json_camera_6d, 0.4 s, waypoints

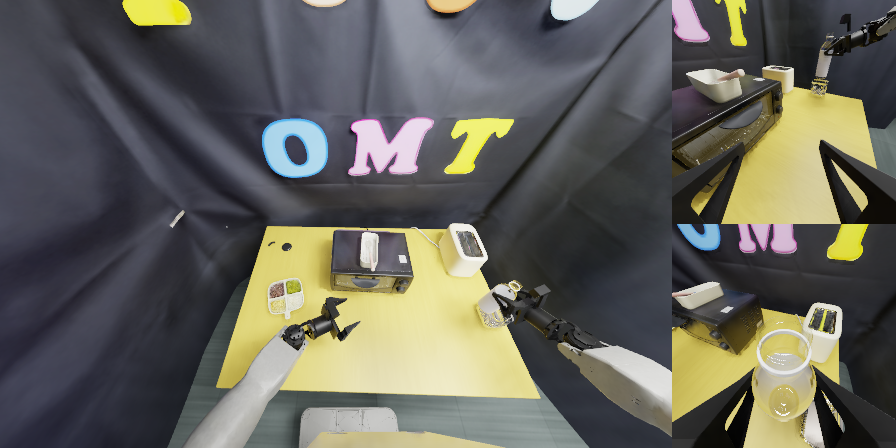R 582 240 746, -32 -42 85, 94 -25 23, 60. L 52 311 762, 87 -21 44, 46 67 -59, 88. Base. Camera 995, 0 -66 -75
{"right": {"position": [0.582, 0.240, 0.746], "rotation": [-0.116, -0.873, -0.473, 0.941, -0.248, 0.228], "gripper": 0.060}, "left": {"position": [0.052, 0.311, 0.762], "rotation": [0.173, -0.715, -0.677, 0.459, 0.667, -0.587], "gripper": 0.088}, "base": [0.000, 0.000, 0.000]}

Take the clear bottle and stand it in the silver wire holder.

{"right": {"position": [0.663, 0.241, 0.746], "rotation": [-0.075, -0.884, -0.462, 0.979, -0.152, 0.133], "gripper": 0.056}, "left": {"position": [0.052, 0.311, 0.762], "rotation": [0.173, -0.715, -0.677, 0.459, 0.667, -0.587], "gripper": 0.090}, "base": [0.000, 0.000, 0.000]}
